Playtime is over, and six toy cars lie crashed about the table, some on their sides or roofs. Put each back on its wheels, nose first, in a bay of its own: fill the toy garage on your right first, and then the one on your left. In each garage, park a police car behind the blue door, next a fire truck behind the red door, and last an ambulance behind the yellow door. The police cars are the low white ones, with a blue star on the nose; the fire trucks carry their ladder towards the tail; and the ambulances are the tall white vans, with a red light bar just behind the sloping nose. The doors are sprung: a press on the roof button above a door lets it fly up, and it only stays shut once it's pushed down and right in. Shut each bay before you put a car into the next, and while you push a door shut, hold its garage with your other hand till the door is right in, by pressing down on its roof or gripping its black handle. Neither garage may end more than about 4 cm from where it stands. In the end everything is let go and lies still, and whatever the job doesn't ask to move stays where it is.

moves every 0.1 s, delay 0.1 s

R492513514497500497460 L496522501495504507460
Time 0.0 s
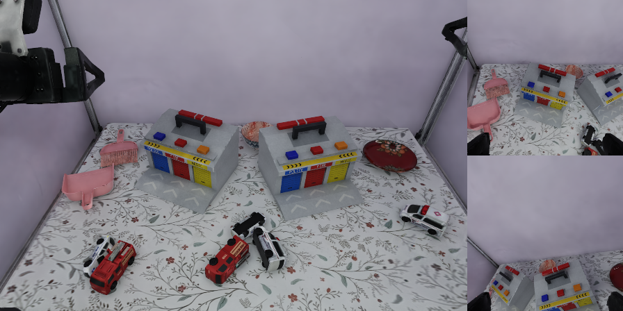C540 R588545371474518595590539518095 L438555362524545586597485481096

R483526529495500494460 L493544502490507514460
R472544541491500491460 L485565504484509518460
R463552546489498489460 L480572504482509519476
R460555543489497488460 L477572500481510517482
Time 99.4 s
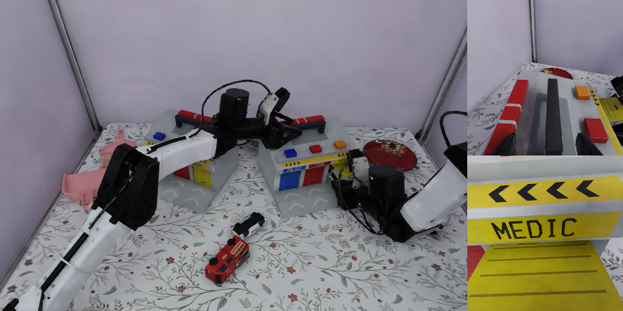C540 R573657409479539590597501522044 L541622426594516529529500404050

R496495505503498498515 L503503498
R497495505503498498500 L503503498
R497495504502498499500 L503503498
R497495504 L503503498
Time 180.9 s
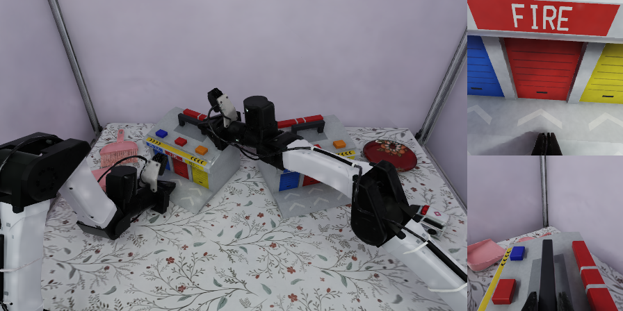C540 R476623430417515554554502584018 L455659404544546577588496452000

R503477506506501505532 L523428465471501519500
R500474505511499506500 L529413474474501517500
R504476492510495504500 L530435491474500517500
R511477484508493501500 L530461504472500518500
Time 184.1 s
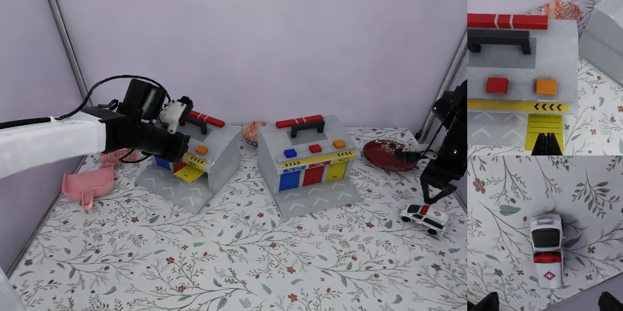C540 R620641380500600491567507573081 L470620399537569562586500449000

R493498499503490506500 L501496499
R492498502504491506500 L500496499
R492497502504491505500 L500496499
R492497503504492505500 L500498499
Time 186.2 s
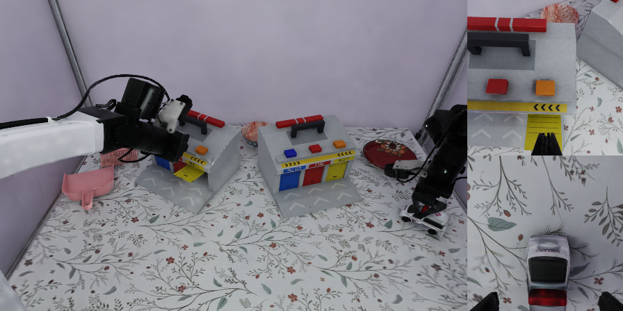C540 R616653383499600501560500580081 L470618399538568563586499449000

R500527499498502497500
R500525494496502498500
R500519495495502498500
R500515497496502498500
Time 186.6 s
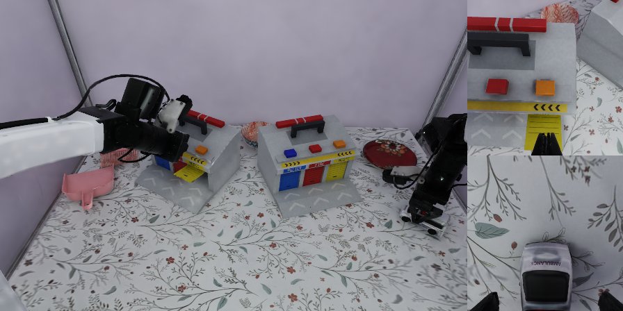C540 R616658382499600501560500580081 L470618399538568563586499449000

R500512499497502498500
R500511499497502498500
R500511499497502498500
R500511499497501498500
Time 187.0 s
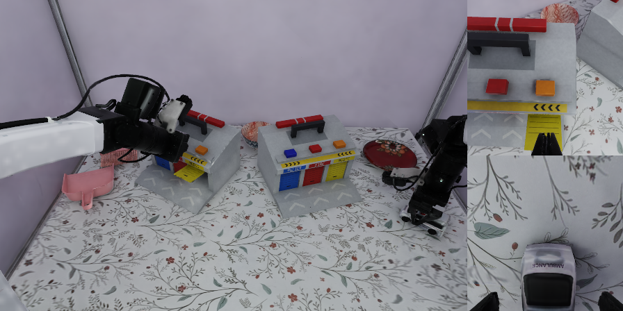C540 R616658382499600500560500580081 L470618399538568563586499449000

R500510499497501498500
R500506499
hold
hold
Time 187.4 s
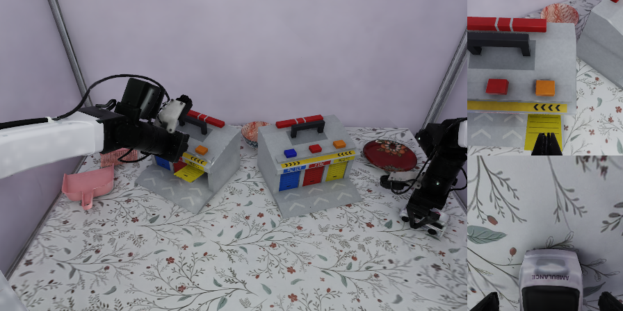C540 R616661382501600497561502579081 L470618399538568563586499449000

hold
hold
hold
R500499501500500500460
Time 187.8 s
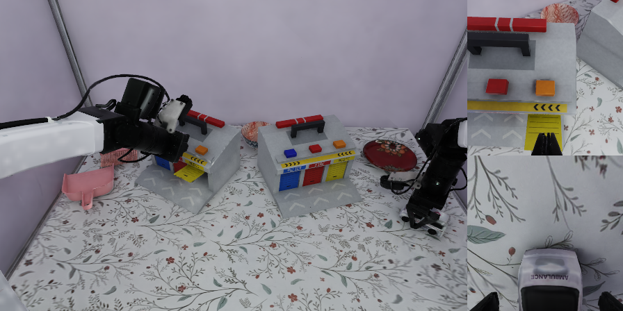C540 R616661382501600497561501579081 L470618399538568563586499449000

R500499501500500500460
R500499501501500500460
R499499501500500500460
R499499501500500500460
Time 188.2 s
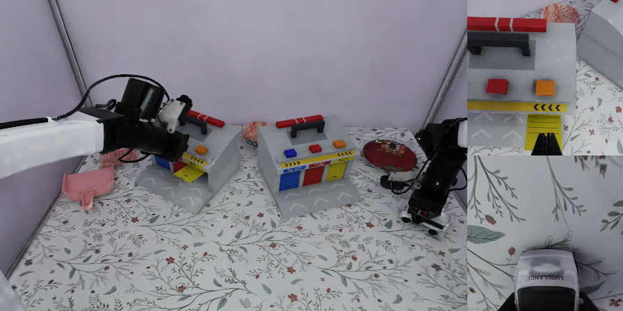C540 R616661382501600497561501579044 L470618399538568563586499449000

R499499501500500500460
R499479495498501501490 L511495501504498502540
R499460489496503501490 L522490502507496504540
R494442495499511502490 L536488495509496505540
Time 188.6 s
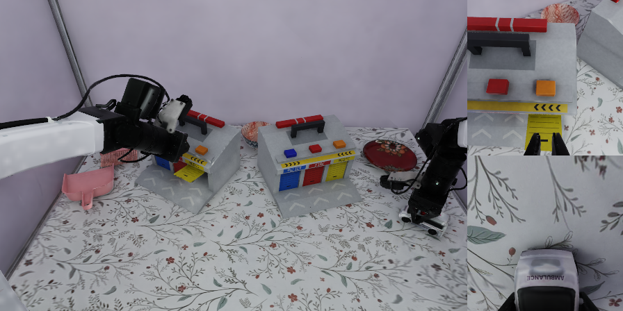C540 R616660382501600497561502579044 L471618399537568563586501449024

R488430501503517503490 L546486490511498505540
R472425508509528505490 L547480487513498505540
R458425512512535508490 L544474488515497504532
R441431511512542513490 L541474486515496504513
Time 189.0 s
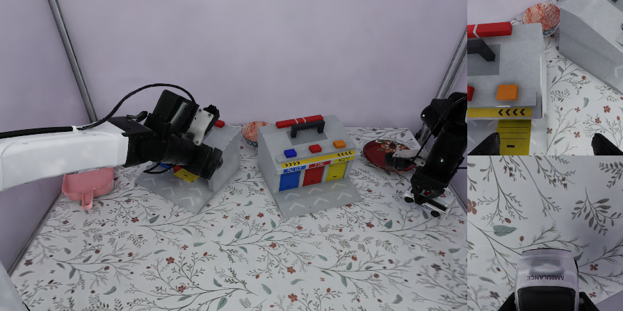C540 R611641386500600503575498566044 L487619391534566567583512446085

R432436510511546516490 L539476483515495504507
R426445507508548520490 L536480478515495505500
R423450507506548523490 L533481475516495506500
R419455507503546526490 L530480473517496507500
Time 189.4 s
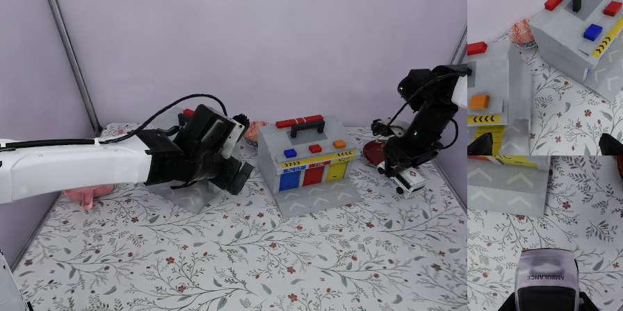C540 R589627389491599514594504533044 L500618381531561573580525445091

R416456508502545529490 L528478472519496507500
R413464505497542530490 L526477469519497507500
R412474501492539530490 L526476465519498507500
R411486498487536528490 L522477468516499505500
